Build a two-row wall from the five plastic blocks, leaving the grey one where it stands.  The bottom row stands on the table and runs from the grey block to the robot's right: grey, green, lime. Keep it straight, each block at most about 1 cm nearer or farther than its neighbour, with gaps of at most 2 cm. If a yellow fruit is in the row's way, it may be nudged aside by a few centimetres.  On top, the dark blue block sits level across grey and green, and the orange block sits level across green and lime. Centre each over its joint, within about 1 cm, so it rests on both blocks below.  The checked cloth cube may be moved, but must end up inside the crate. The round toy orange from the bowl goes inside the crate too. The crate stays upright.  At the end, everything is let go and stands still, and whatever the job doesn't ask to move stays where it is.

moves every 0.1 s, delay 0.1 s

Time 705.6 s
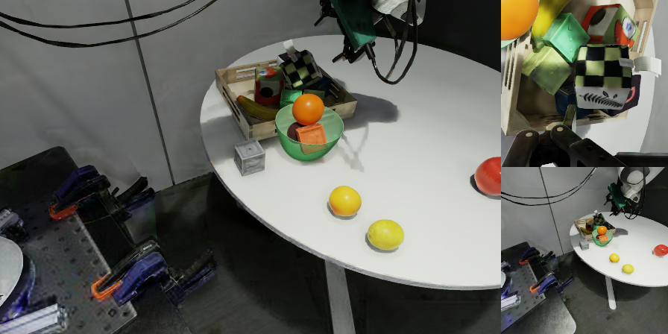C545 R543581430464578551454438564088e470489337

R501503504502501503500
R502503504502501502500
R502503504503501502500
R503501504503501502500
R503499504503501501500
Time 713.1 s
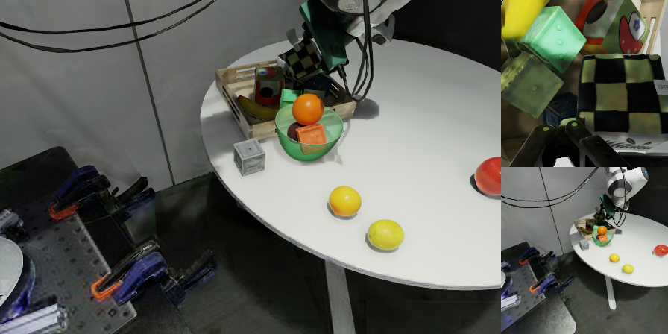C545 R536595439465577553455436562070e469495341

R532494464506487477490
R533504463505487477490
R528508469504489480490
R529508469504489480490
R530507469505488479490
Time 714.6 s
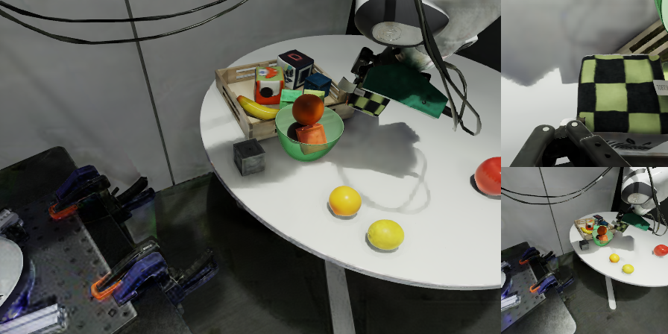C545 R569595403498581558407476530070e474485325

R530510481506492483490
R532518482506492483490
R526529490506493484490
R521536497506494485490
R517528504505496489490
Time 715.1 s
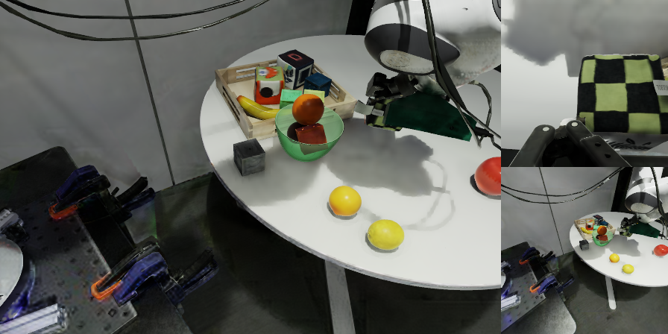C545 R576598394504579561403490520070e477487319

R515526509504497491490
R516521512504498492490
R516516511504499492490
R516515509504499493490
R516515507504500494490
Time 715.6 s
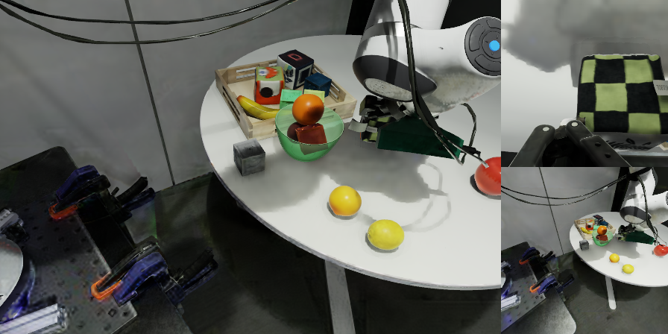C545 R575609394506578563401495516070e480494319

R517513506504500494490
R517512506504500494490
R517508506503500495490
R515507505503501495490
R513507504503501495490
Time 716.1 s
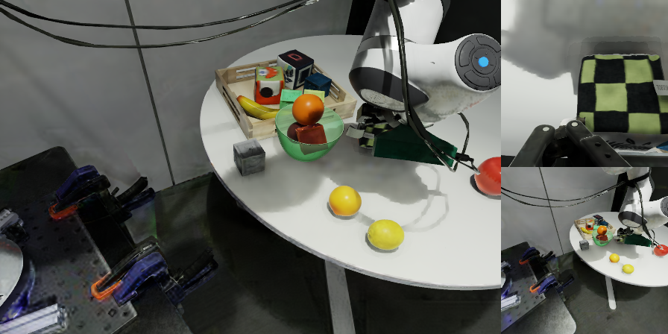C545 R575613395506578563401495516070e481497319

R511508504503500495490
R510508504503500495490
R511506504503500494490
R513503504503501494490
R513502504503501495490
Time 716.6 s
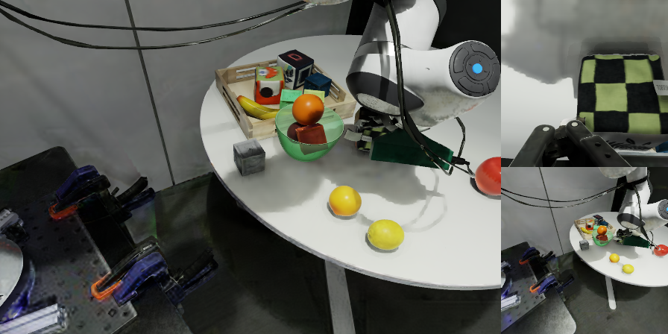C545 R575616395506578563401495516070e481498319

R513502503503500495490
R512502503503500495490
R511502502503500496490
R509501502502500497490
R506501502
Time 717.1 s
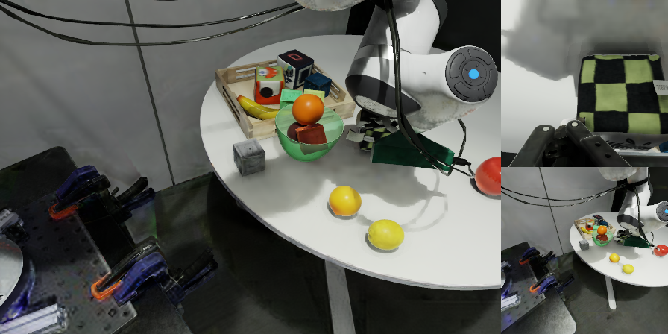C545 R577616396509576564401498516070e482500319

R505500501
R501500502
hold
hold
hold
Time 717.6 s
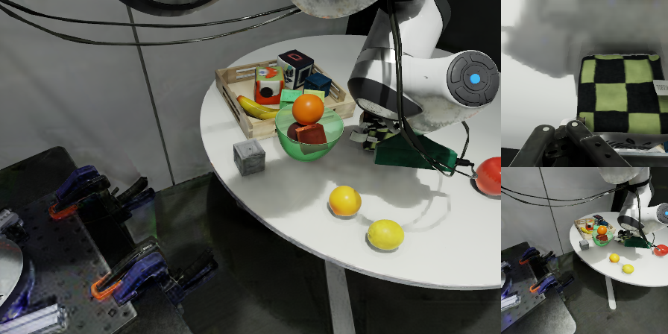C545 R578616396510575565401500516070e482501318

hold
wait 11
R499500498500500500518
R499500498500500500518
R499501498500500500518
R499501498500500500512
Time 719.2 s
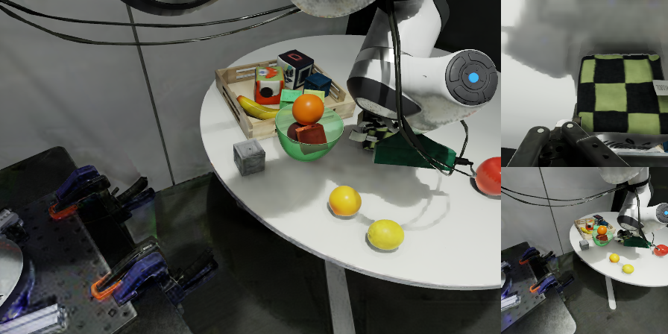C545 R578616397510575565401500516081e482501318

R491489490
R482476484
R478459482494499501500
R475445483489498501500
R471446488482497502500
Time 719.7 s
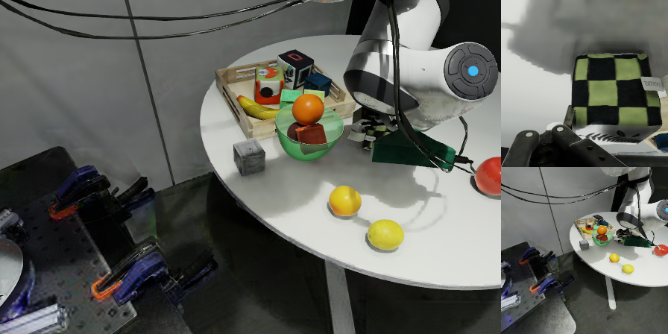C545 R576612394510576564401500515088e480495318

R464454492476496503500
R454468499474496504500
R447478503474496505500
R456488500480498505500
R456489498481498505500
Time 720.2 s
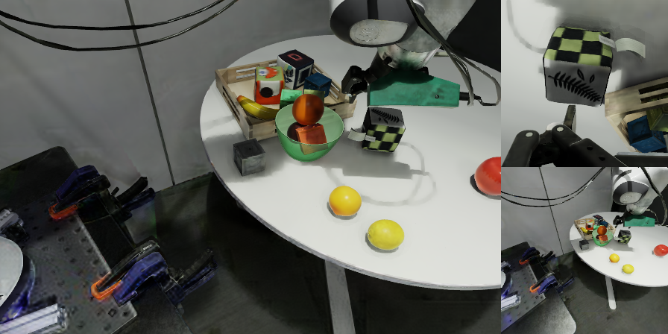C545 R565597396507590542400504508088e469478327

R456488495481498505500
R459487495482499504500
R457481497481499504500
R456479497481499503500
R459478495482499503500
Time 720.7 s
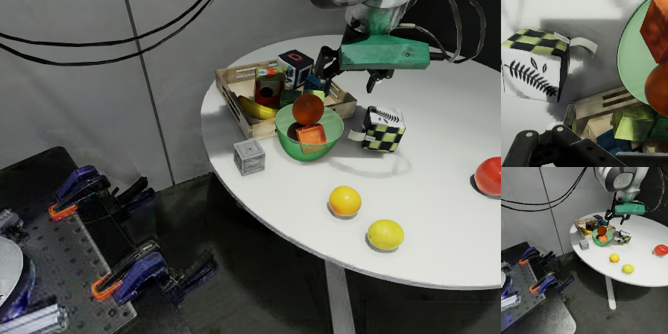C545 R551593398503598522400502503088e459470335

R468483493486500503500
R464479493486500503500
R459475493485500503500
R467479493488500502500
R477485494492501501500
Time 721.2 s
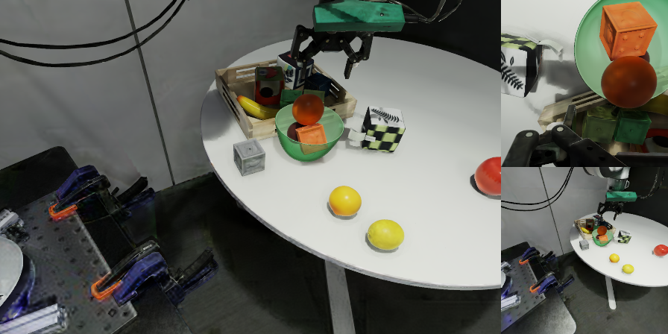C545 R538587400500600506400500500088e450465338

R488492491494501501500
R495497487495502501500
R498499488496502501500
R498498491496502501500
R497497494497502500500
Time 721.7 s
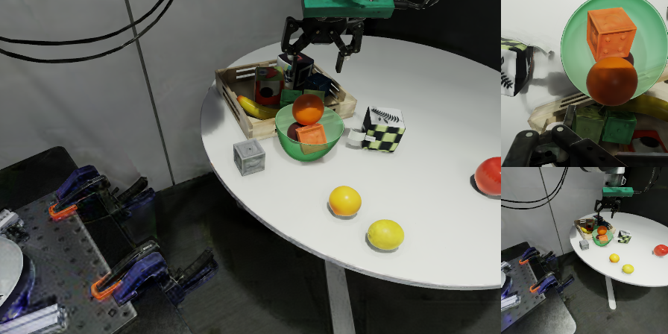C545 R534584399500600501400500500088e447462338

R498497497
R498498500
R498499501
R499500501
hold
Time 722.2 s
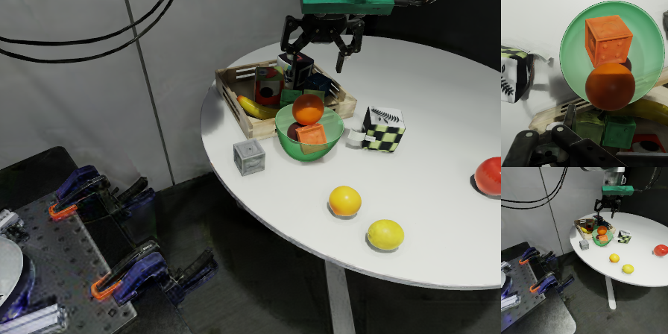C545 R534583398500600499400500501088e447462338

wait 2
R502513504501499500500
R505524507501498500500
R506538508
R509547508
R512541508
R513538507502498499500
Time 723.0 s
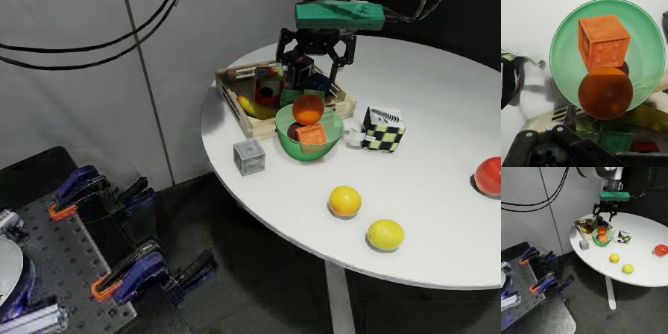C545 R531591398499600498400499500088e448464340

R513533508503499499500
R513529509504499499500
R513527509504499499500
R512524509504499499500
R512521509504499499500
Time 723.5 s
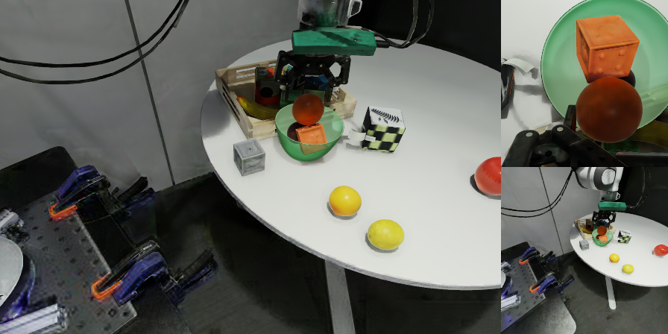C545 R531601397498600497400498500088e451469342

R512519510504499499500
R512515510504499499500
R511515509504499499500
R510515508504499499500
R509516507504499499500
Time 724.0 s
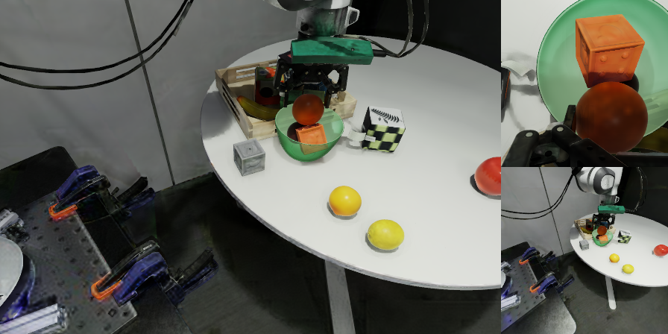C545 R531605397499600496400499500088e452471343

R509515507504499499500
R509513507504499499500
R509510507504499499500
R509509507504499499500
R509508507504499499500
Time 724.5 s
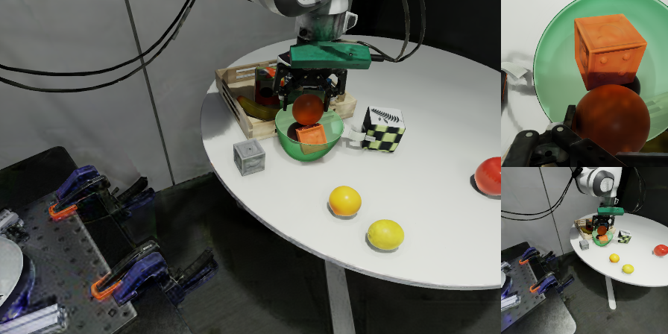C545 R531607397499600496400499500088e453472344

R508507506504499500500
R506506505
R505503504
R503501503
R500499502
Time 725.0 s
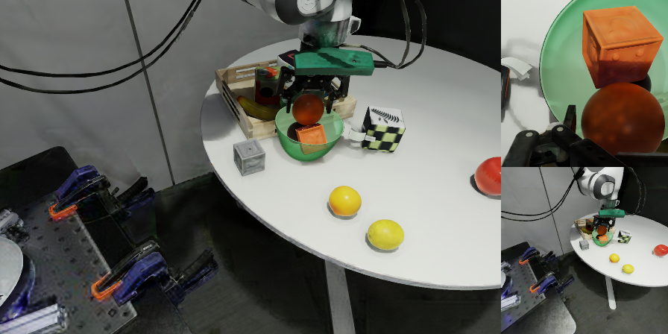C545 R533609399499600500400499499088e454474344

R499499501
R498499500
R499499499
R499499499
R499499499
R499499499
R499499499
R499499499
R499499499
R499499499
R499499499
R499499499
R499499499
R499499499
R499499499
R499499499
R499499499499500500460
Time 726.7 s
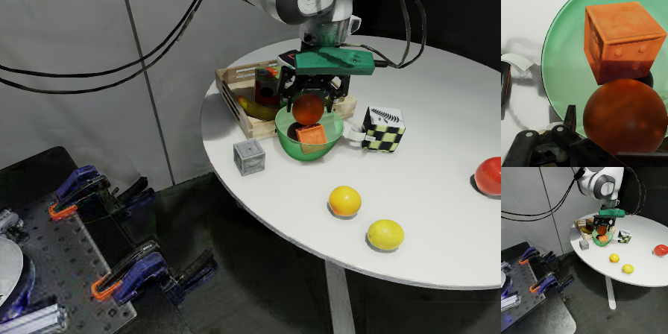C545 R534609399499600500400499499088e455474344

R499499499499500500460
R499498499499500500460
R499498499499500500460
R499498498499500500460
R499498498499500500460
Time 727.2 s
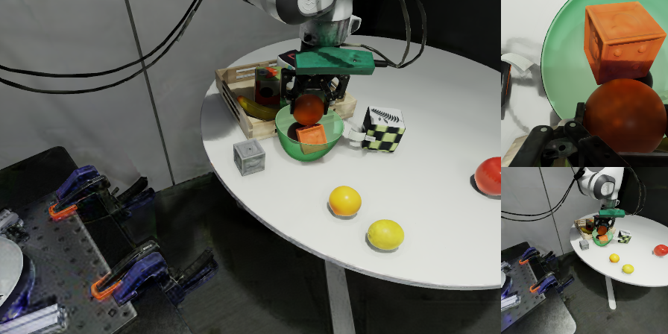C545 R534609399499600500400499499072e454474344

R495486499499500500460
R492474499
R488465506500506499490
R484460511500512499490
R481466516499519499490
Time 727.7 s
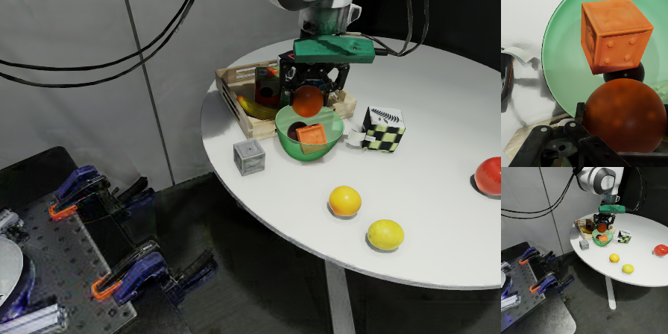C545 R532602401499600501400499501072e452471344

R480475520499523500490
R479487522499526500490
R478497524499527500490
R477503526499528500490
R477505528500528500490
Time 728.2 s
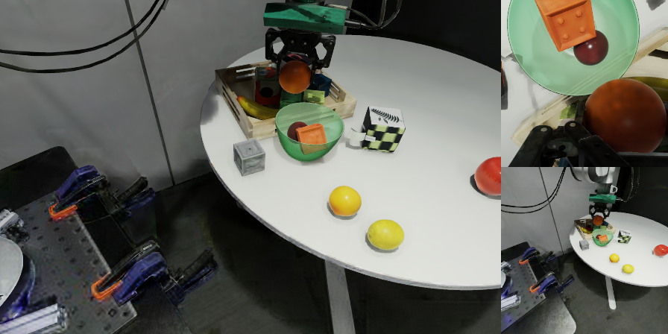C545 R524594410499600500404499528072e445467345

R478506529500528499490
R479507530500528499490
R480508530499528499490
R481509531499528500490
R482510533500528500490
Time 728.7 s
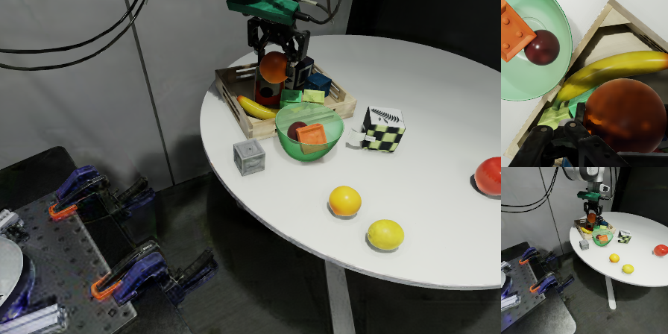C545 R513594421499600500419500558072e439467350

R483510534500528499490
R484511533500528499490
R483511533499528499490
R483511533499528500490
R484511533499527500490
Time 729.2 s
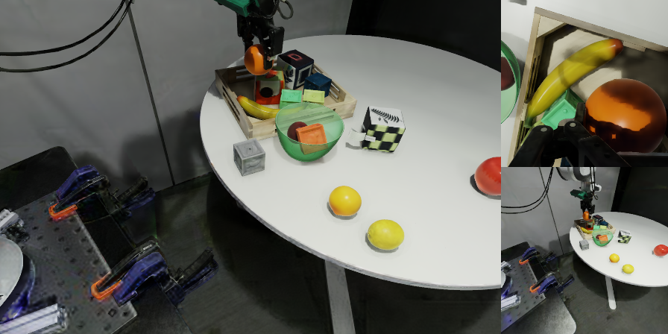C545 R504594432499600500443500582072e434470355

R486511532500526499490
R487512530500524499490
R489512527499522499490
R490512525499521500490
R490512527499518500490
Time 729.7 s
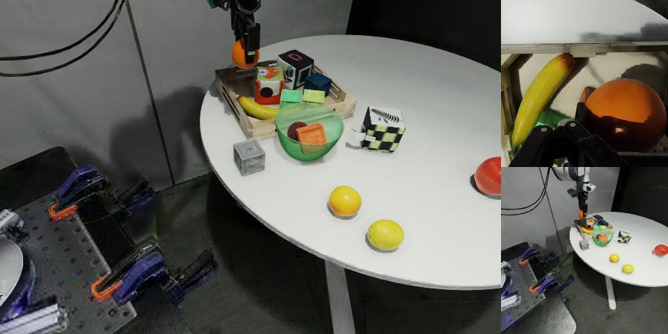C545 R496596442499600500469500595072e430474359

R490511528500514499490
R492511524500511499490
R496516519499507499490
R499520513499505500490
R503522510499504500490
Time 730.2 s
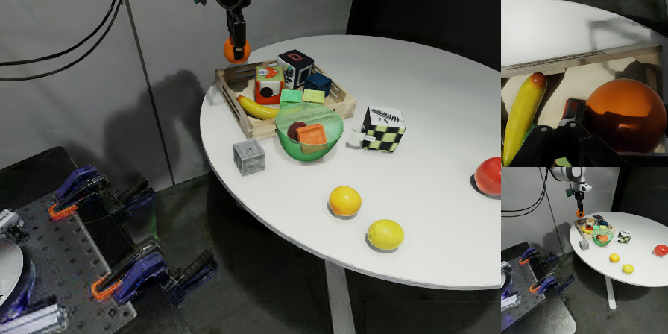C545 R490597449500600500481500598072e428477362

R504521508500503500490
R504518508
R504517506
R504516504
R504516503
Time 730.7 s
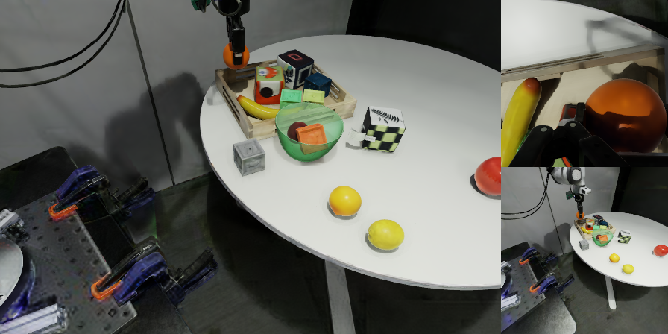C545 R490601450499600499482501598072e428481364

R504516503
R504514504
R505512505
R505510505502502499490
R505510506502502499490
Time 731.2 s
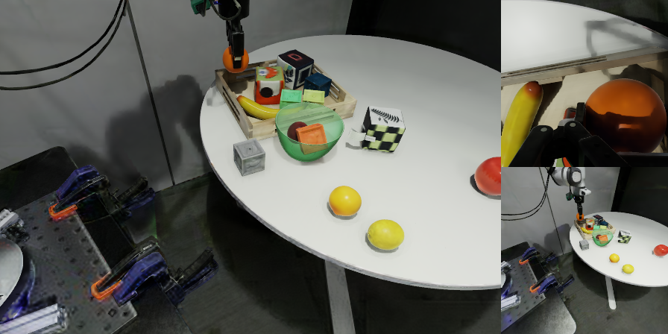C545 R490603449499600498482502598072e428481365

R505509506502502499490
R505509506502502499490
R505509505
R504507505
R503504504
R501501503
R499499502
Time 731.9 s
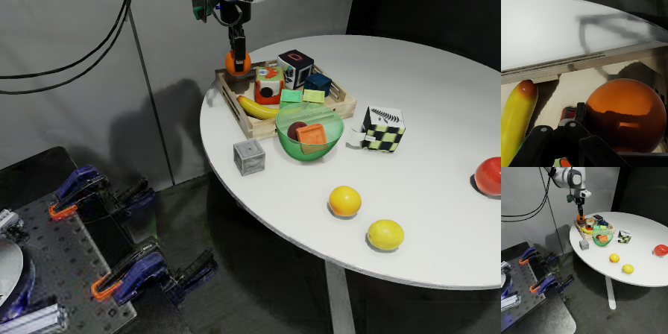C545 R491606450500600499484501599072e428483365

R499498501
R498499500
hold
R499499498
R499499498
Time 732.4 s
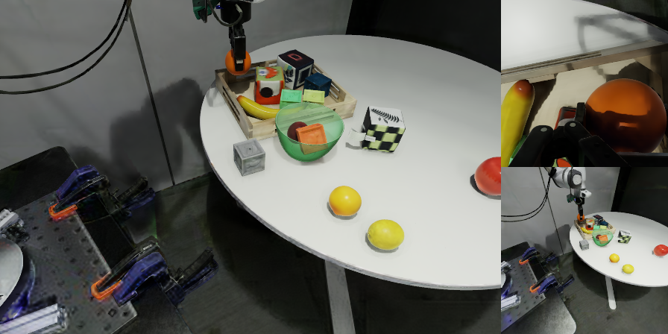C545 R491606451500600500484500599072e429484365

R499499498
R499499498
R499499498
R499499498
R499499498
R499499498
R499499498
R499499498
R499499498
R500508499
R500516501500501500490
R501525502
R503530504
R504529505
R505526506
R505522508
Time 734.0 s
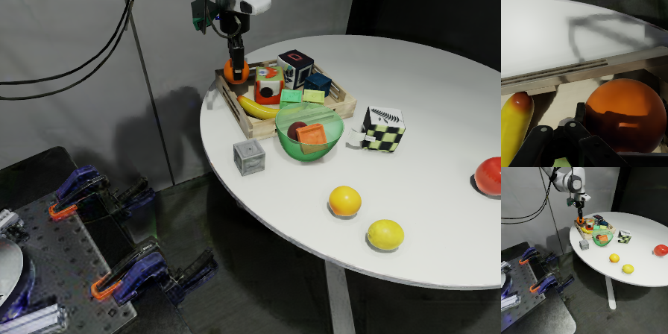C545 R490613449499600498484501599072e430487366

R505518509
R505516510
R505513510
R504513508
R503513507
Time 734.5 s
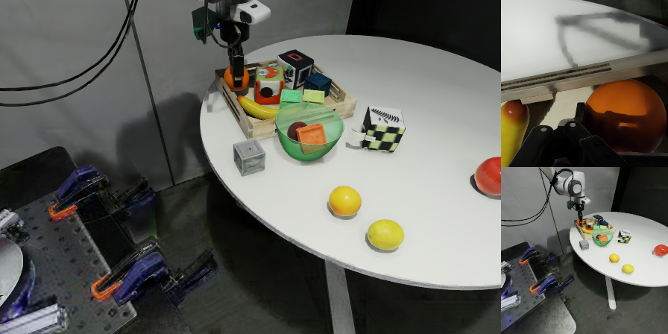C545 R490617449499600498484502599072e430489367

R502514505
R502512505
R502510505
R502508505
R503507505
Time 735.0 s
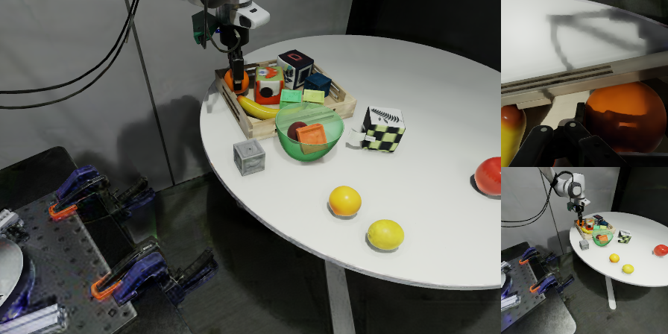C545 R490619449500600499485501599072e430491368

R503506505
R503504505
R503502504
R502500503
hold
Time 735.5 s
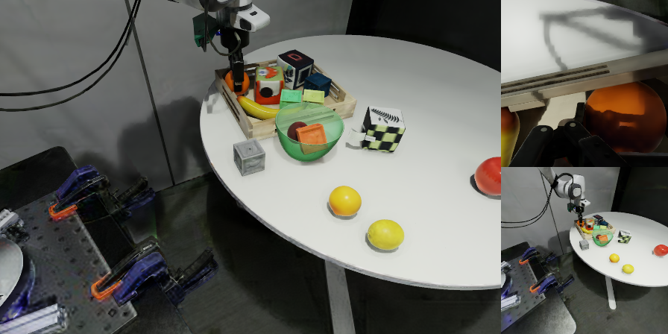C545 R490621450500600500485500599072e431492368

hold
hold
hold
hold
R500500499499500500514
R500501499499500500509
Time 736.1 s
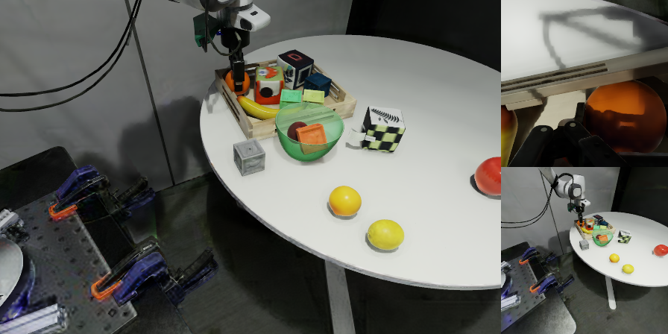C545 R491621450500600500485500599072e431493368

R500501499499500500509
hold
R499487495
R497474491
R504456487499501501500
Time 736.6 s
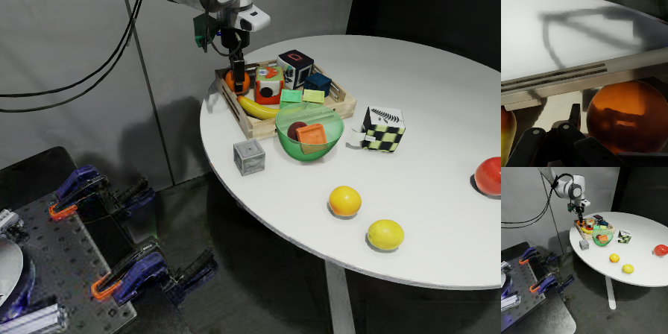C545 R491621450500600500485500599081e431493368

R509442481499502501500
R518445473498505501500
R525454467498508501500
R523468466497509501500
R526478465497510501500
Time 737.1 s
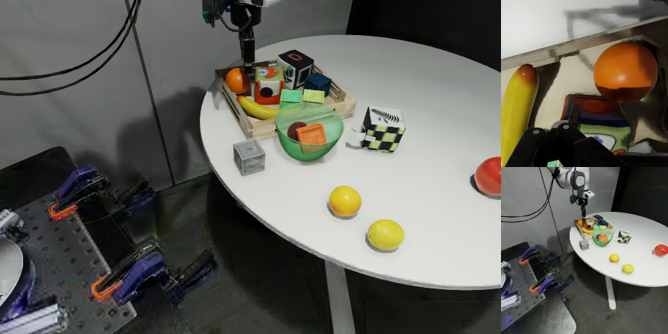C545 R499605448501600502490498600081e432484365

R527483465497511501500
R528484466497511501500
R530484465498511502500
R529484467498511502500
R525485470498510502500
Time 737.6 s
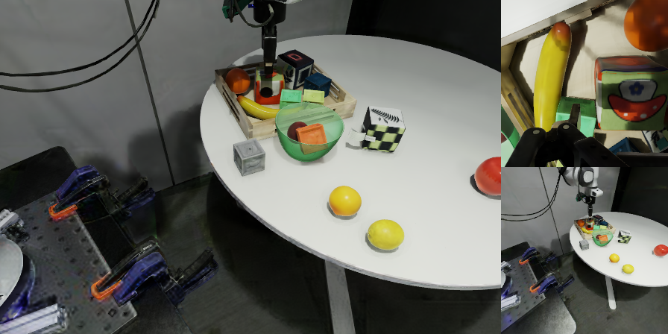C545 R512601439501600501501499600081e436482362

R518487477499509502500
R513488482499507502500
R509490485499506502500
R507490486499505502500
R506491488499504502500
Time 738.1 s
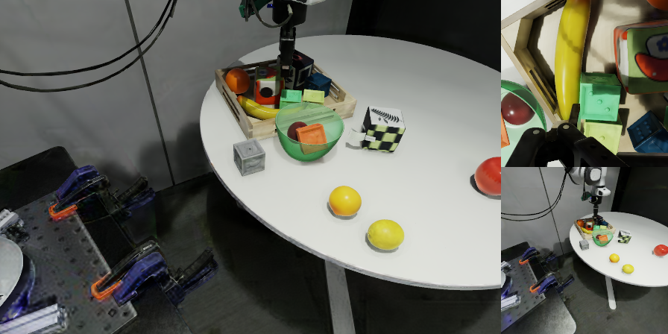C545 R522599431501600500511500599081e441481359

R504491489499504502500
R503492490499504502500
R503492490499503502500
R503492491499503502500
R503492491499503502500
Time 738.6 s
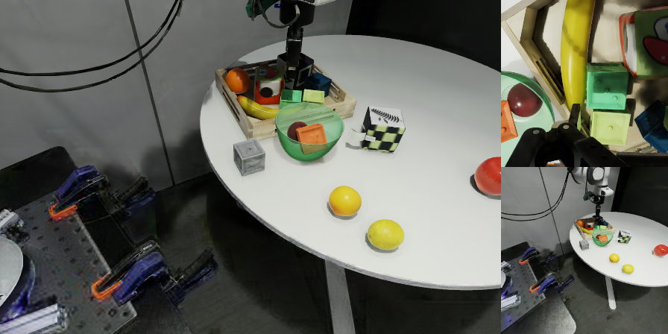C545 R526598428501600500514500599081e442481358

R500493493499503502500
R498494494
R496495495
R496495496
R496495496
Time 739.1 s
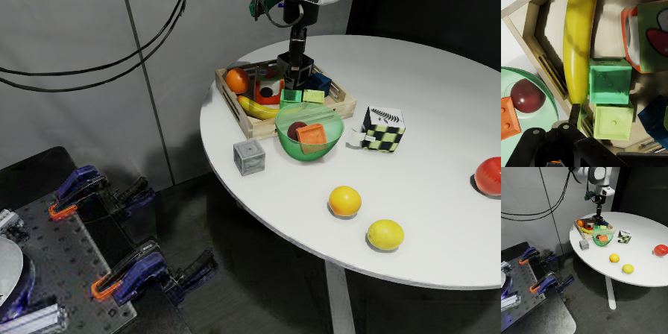C545 R527598427501600500515500599081e443481358

R496495497
R497495497
R497496498
R498497499
R498499499
